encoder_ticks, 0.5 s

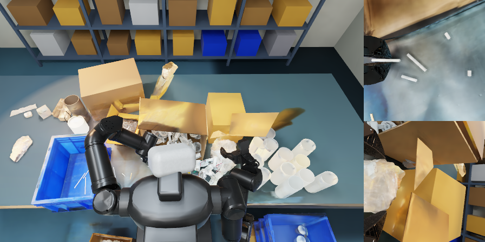R joints 18 -8 -28 -154 19 70 59, 385 -342 216, 81 19 -56, 26 -96 5, 92. L joints 77 158 41 -112 41 51 -26, 386 175 15, 8 17 -98, -90 44 0, 4. Camera -189 -20 1315, 56 -3 -82, -3 -100 2
2251,1961,1733,298,2264,2840,2721,92,2919,3844,2512,769,2519,2633,1755,4

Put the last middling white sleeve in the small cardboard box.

2251,1961,1733,298,2264,2840,2721,92,2878,3830,2520,723,2548,2654,1754,0
